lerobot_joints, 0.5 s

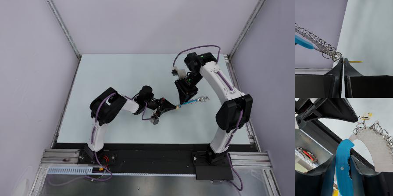R joints 18 104 101 -88 -25 -13, 254 -150 197, -15 39 -91, 50 -76 -41, 27. L joints -41 122 56 47 68 89, 262 -113 98, -35 -93 -12, -25 21 -94, 1. Camera -171 14 939, 51 2 -86, 2 -100 -2
{"right_j1.pos": 18.4, "right_j2.pos": 103.6, "right_j3.pos": 100.5, "right_j4.pos": -87.8, "right_j5.pos": -25.4, "right_j6.pos": -13.3, "right_grip.pos": 32, "left_j1.pos": -40.7, "left_j2.pos": 121.5, "left_j3.pos": 55.7, "left_j4.pos": 46.5, "left_j5.pos": 68.4, "left_j6.pos": 89.2, "left_grip.pos": 2}

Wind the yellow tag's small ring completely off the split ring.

{"right_j1.pos": 21.0, "right_j2.pos": 99.9, "right_j3.pos": 95.5, "right_j4.pos": -85.7, "right_j5.pos": -22.5, "right_j6.pos": -28.9, "right_grip.pos": 0, "left_j1.pos": -40.6, "left_j2.pos": 121.3, "left_j3.pos": 55.3, "left_j4.pos": 47.0, "left_j5.pos": 69.1, "left_j6.pos": 88.0, "left_grip.pos": 0}
